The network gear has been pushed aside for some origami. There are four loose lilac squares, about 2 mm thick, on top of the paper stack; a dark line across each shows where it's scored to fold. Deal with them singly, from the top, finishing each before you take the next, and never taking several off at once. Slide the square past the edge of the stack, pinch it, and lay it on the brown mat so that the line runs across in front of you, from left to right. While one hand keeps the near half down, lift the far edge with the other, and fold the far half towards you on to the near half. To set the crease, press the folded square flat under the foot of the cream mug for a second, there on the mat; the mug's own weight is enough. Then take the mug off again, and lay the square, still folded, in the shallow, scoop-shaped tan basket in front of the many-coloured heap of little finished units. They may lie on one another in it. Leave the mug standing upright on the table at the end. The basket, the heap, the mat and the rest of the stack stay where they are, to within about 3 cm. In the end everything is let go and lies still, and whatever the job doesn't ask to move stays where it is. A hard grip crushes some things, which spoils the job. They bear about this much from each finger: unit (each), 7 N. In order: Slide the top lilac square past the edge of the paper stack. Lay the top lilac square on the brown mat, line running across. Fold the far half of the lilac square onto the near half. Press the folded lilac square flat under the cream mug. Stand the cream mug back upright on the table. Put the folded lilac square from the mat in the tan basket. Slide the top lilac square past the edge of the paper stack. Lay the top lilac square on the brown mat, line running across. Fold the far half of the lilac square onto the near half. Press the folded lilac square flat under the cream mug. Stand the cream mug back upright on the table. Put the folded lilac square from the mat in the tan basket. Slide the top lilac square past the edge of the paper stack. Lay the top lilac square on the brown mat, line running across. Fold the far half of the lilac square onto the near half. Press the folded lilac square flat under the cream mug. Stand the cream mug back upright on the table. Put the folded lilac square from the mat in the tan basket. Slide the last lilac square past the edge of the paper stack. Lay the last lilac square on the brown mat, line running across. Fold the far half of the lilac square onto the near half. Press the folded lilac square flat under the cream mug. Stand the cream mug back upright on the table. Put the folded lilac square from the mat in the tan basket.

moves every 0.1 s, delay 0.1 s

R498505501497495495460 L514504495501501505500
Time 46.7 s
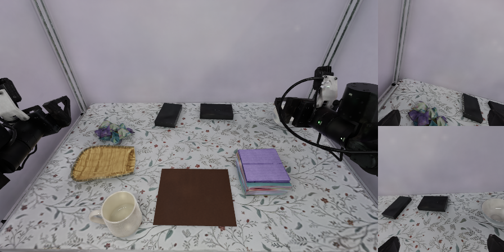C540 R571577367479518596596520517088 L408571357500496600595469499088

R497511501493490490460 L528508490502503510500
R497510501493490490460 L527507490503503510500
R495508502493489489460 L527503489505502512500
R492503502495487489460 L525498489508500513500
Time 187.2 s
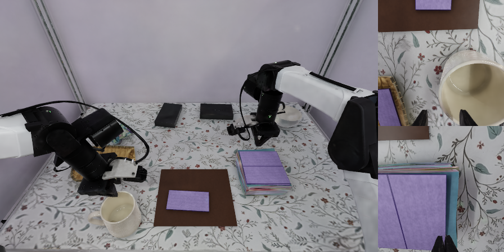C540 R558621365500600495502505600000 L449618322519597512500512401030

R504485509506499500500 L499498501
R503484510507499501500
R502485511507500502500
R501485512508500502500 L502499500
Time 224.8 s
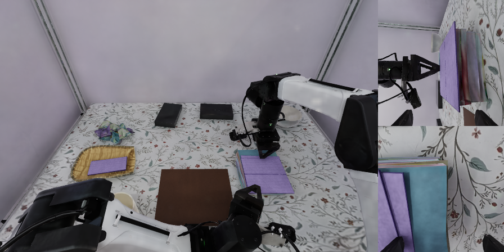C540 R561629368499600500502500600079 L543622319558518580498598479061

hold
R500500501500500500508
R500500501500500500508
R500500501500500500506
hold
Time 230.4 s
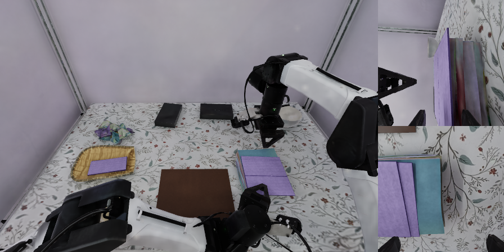C540 R561616370499600500502500600086 L552627325559519579497598479034

L500500500500500500495
L500499499500500500495
L500499500500500500495
L500500500500500500495
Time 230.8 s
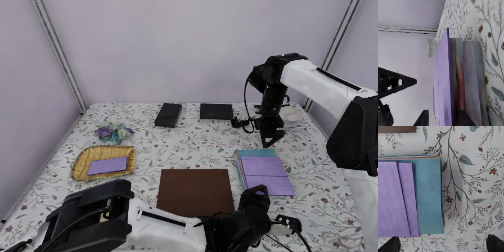C540 R561616370499600500502500600086 L552627325559519579497598479027

L500500500500500500495
L500500500500500500495
L500499500500500500495
L500499500500500500495
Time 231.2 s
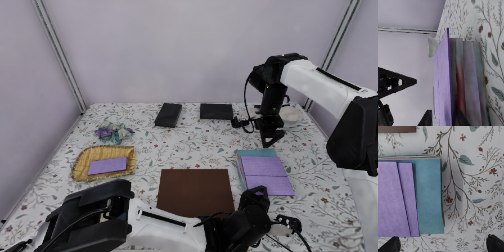C540 R561616370499600500502500600086 L552627325559519579497598479020

L500500500500500500495
hold
hold
hold
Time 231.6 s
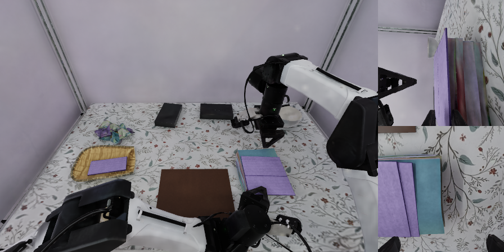C540 R561616370499600500502500600086 L552627325559519579497598479015

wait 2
L500500500500500500495
L500500500500500500495
L500500500500500500495
L500500500500500500495
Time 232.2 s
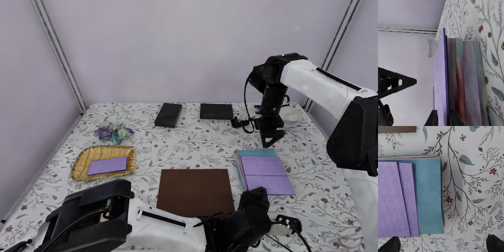C540 R561616370499600500502500600086 L552627325559519579497598479010

L500500500500500500495
L500499500500500500495
hold
hold
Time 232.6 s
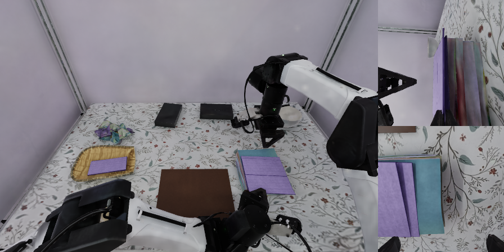C540 R561616370499600500502500600086 L552627325559519579497598479001

hold
L500500500500500500509
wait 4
R500500500500500500495 L497490499
R500500500500500500495 L494480497
R500499500500500500495 L490467495
R500500500500500500495 L485453494
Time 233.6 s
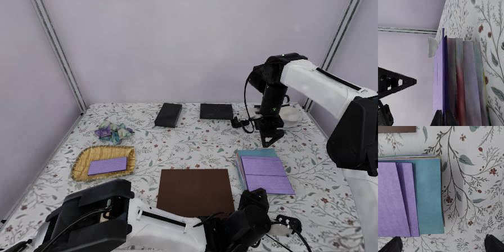C540 R561616370499600500502500600082 L551627325559519579497598479001

R500500500500500500495 L486453495
R500500500500500500495 L476454496
R500500500500500500495 L466465497498500499500
R500500500500500500495 L459478497498500502500
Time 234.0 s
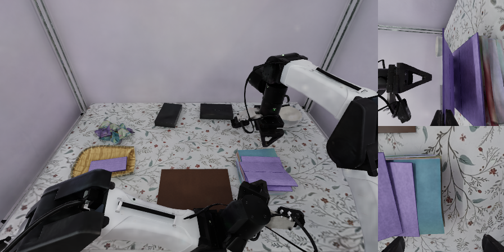C540 R561616370499600500502500600076 L548616325559518578498598479001

R493499494502503504495 L456480500497499500500
R486499488504506508495 L455481502497499498500
R480496484506509512495 L451485504496499497500
R480487493509508511495 L464486506497499496500
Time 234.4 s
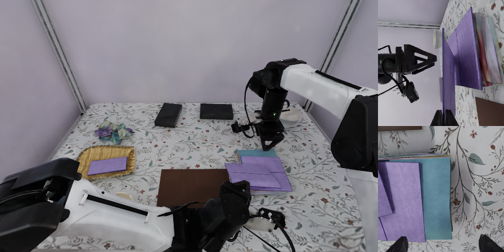C540 R561620366499600496505504600070 L535614322559523578493597477001

R474483497512509513495 L463485509497498495500
R471487495511509514495 L461485509497498494500
R469493488509511516495 L451489508496499495500
R473491494508508514495 L463486507497499494500
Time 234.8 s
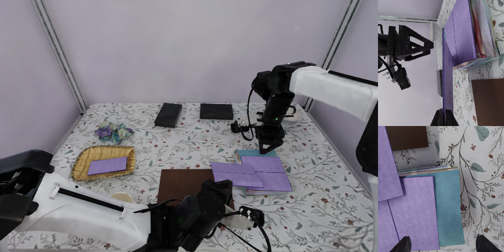C540 R557618361490599503512498599064 L524614323558526577492596474001

R472488496510509515495 L465490507496499493500
R471488496510510515495 L465498505494499494500
R469492489509511516495 L455510504492499496500
R472489494508508514495 L466505504493498496500
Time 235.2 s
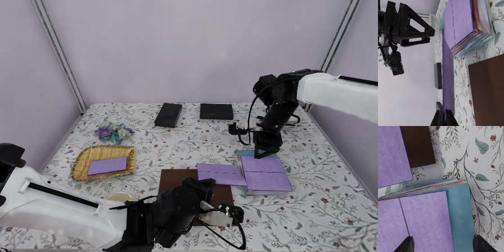C540 R553618356481598509521495598057 L513615324558528577493595471001

R470487496510509515495 L469506504492499495500
R470488495510510516495 L470511502491499495500
R470491489509511517495 L463520502490499496500
R463490486511513520495 L466524500486499497500
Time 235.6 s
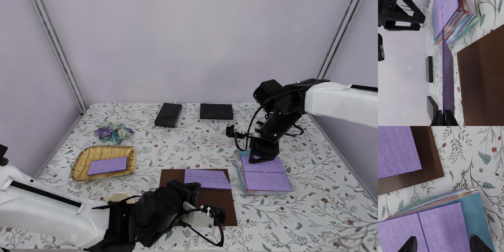C540 R547618351473595515529493595051 L503620325557534575493593464001

R459489486513515523495 L473523498483499495500
R456492485514517525495 L482520495478499495500
R454492487514518527495 L486523492474499497500
R454493491515519528495 L489525492471499500500
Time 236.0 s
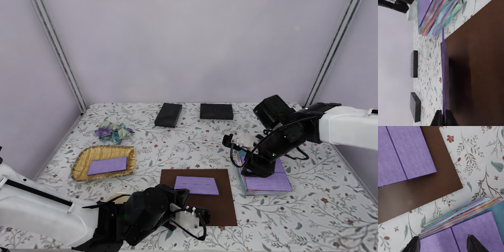C540 R540620340462589525541492591045 L497627324558543569496587450001

R455494493516520528495 L491525492470499501500
R457496495516521528495 L494519494470499501500
R458495499517521528495 L495514494470499501500
R467487508515518524495 L494510494477499501500
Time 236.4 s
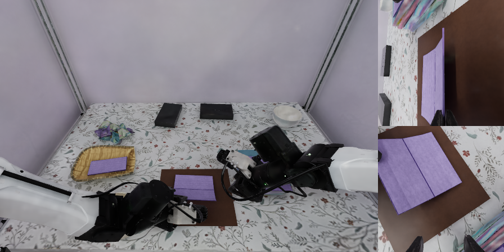C540 R530627330451579537554494584038 L496634323557559557497571430001

R470486514514517523495 L494509494478499502500
R473485517514516522495 L494509493480499502500
R474492512513515520495 L494507495481499501500
R478496509510512516495 L494507496485499501500
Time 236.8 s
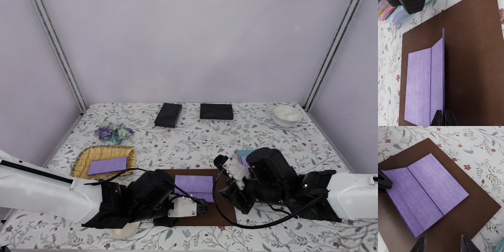C540 R523628328445566551565496576032 L496636323557568545498556418001

R482495512508511515495 L493507495489500502500
R484492514508510514495 L493506496492500502500
R485493513508509513495 L494504497495500502500
R486496509507507511495 L494503498496499502500
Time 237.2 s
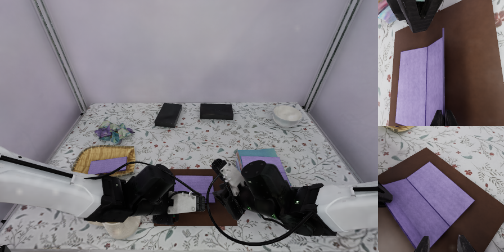C540 R519631329444559558571499570026 L496637322558572539498549413001

R487497508506506511495 L495503499497499502500
R488496508506506511495 L495502500498499501500
R488496507506506510495 L497500501
R489494506505505508495 L498499501
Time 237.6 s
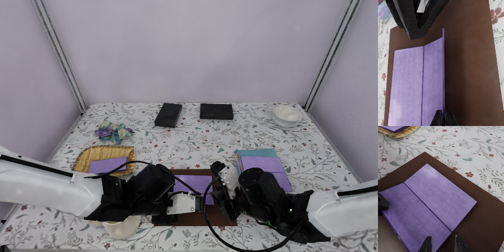C540 R517633329443555561574501568019 L495638322557574537497547412001

R491492506505504507495 L498499501
R494491507504504506495
R495492506504503506495
R495494505503502505495
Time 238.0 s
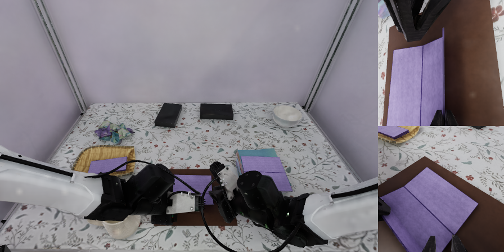C540 R516632330443552564575502566013 L494638322556574537498546411001

R495495504502502504495
R496496503502502503495
R497496502502501503495
R497496502501501502495
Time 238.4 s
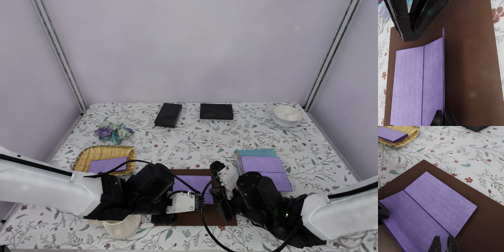C540 R515632331442550565576503565003 L494637322557574537498546411001

R499498501
R500500500 L499502499
hold
hold
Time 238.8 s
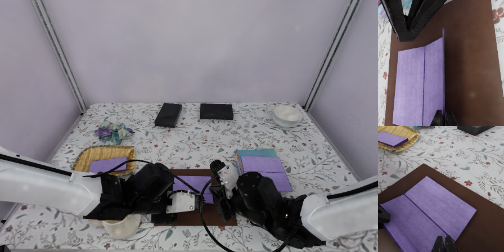C540 R515631331442548566577504564000 L494637322557573537498546411001

R499500500500499499509 L499502500500500501514
L500501502500500500509
R498502498 L501501499498500500516
R497504496499498499500 L501502497496500500508
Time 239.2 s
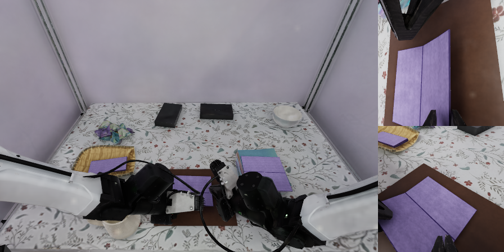C540 R515631331442548566577504564000 L494638322556574537498546411013

R494507492499497498500 L500503492490500501512
R493509489499496497500 L500504487484500501506
R491512487498495497500 L500500484478500501500
R492513487498495496500 L504493483474500500500
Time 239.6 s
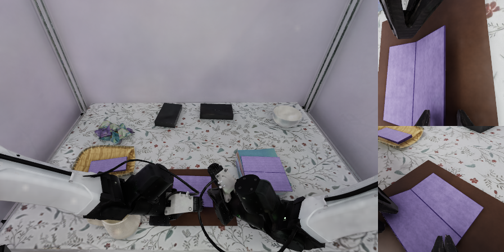C540 R513633328441549564575503566000 L493639320555577532498539408025

R496515491498497496500 L505480492474500499500
R499517494497498495500 L503472499474501498500
R502518497497499495500 L502473512472501497500
R503518498497500495500 L501477520471502497500
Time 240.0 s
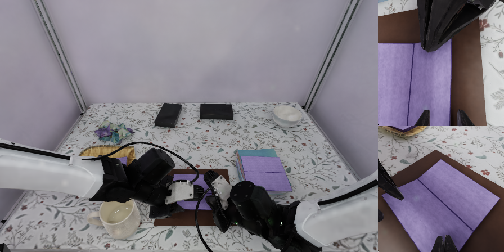C540 R512637325441553561573502569000 L494635321556581516501519402026

R503516498498500496500 L502486526469502497500
R502514499498499496500 L503500527467504499500
R502509499499500497500 L500512511472506501500
R501506500 L500512510473507501500
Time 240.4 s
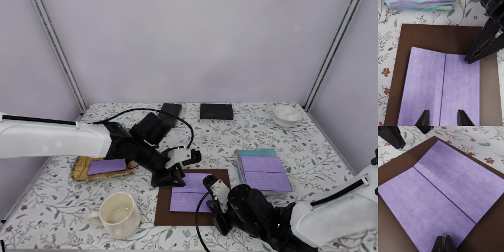C540 R513642325443557560573501569000 L494627335562579501507497400026

R501504500 L501506510473507499500
R500504500499499499500 L505501511477506498500
R501504500 L502506513478505497500
R501504500 L498510506478505499500
